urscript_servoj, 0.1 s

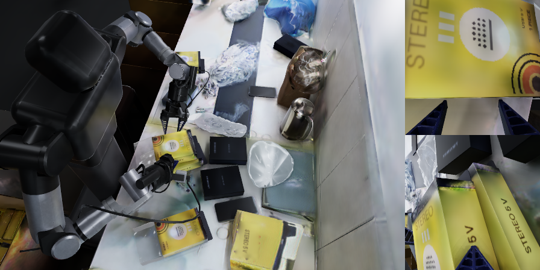R joints -12 -35 45 -116 -46 41 -40, 267 52 95, 32 75 -59, 3 -62 -78, 0. L joints 2 68 -22 -112 101 56 138, 204 189 96, -2 -70 -71, -82 -40 41, 58. Camera 491 -474 1159, -11 54 -84, 98 21 0
servoj([-0.2174, -0.6134, 0.7840, -2.0264, -0.8085, 0.7091, -0.7014]) # right
rq_move(255) # right
servoj([0.0407, 1.1875, -0.3864, -1.9608, 1.7589, 0.9731, 2.4009]) # left
rq_move(113) # left

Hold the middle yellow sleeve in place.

servoj([-0.2163, -0.6136, 0.7831, -2.0387, -0.8109, 0.7223, -0.6935]) # right
servoj([0.0445, 1.1913, -0.3785, -1.9687, 1.7651, 0.9737, 2.3987]) # left
rq_move(111) # left
